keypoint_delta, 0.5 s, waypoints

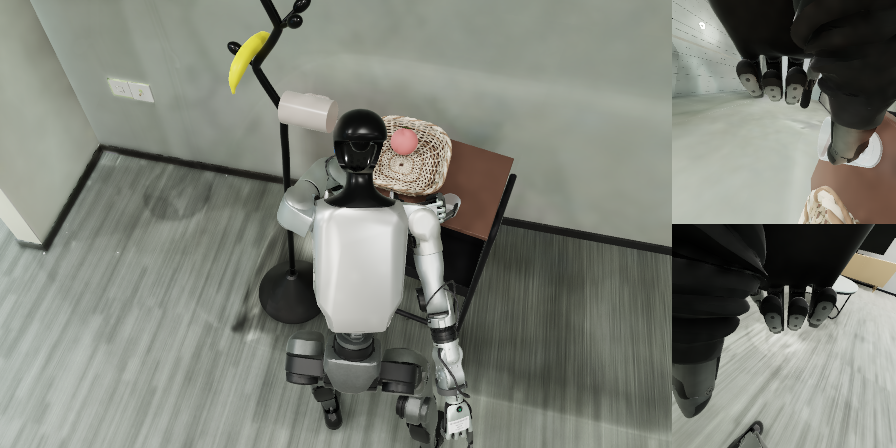R 296 1530 421, 4 98 19, -10 -18 98, 91, tips -27 -51 133, -35 -166 122, -3 -86 83, 11 -91 81, 23 -97 75. L 272 1282 918, 58 44 68, 81 -41 -42, 61, tips -2 65 139, -3 143 138, 9 90 84, 21 92 80, 32 98 73. Camera 2098, 0 83 55, 100 0 0

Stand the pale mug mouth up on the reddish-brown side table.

R500500500 L493449541483521509508563425t500500500i500500500
